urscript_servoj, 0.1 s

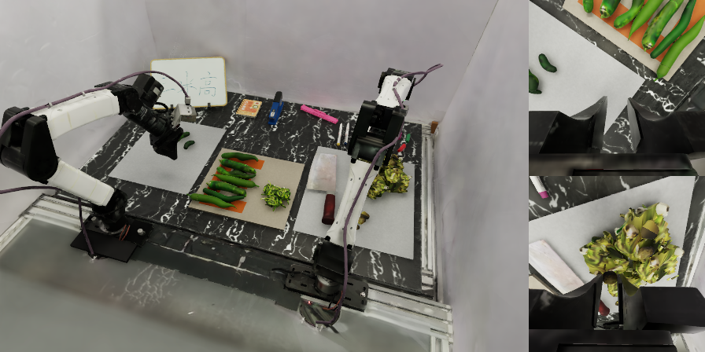R joints -9 132 125 -75 2 6, 444 -373 96, 15 -5 -99, -25 -97 1, 22. L joints -11 65 52 -51 24 39, 227 210 130, 32 -47 -82, -82 -57 0, 28. Camera -427 -285 829, 66 21 -72, 30 -95 -1
servoj([-0.1505, 2.3008, 2.1761, -1.3004, 0.0269, 0.1009]) # right
rq_move(190) # right
servoj([-0.1955, 1.1397, 0.8992, -0.8914, 0.4113, 0.6783]) # left
rq_move(175) # left

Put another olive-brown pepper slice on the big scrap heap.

servoj([-0.1254, 2.3704, 2.2548, -1.3071, 0.0179, 0.0417]) # right
rq_move(201) # right
rq_move(174) # left
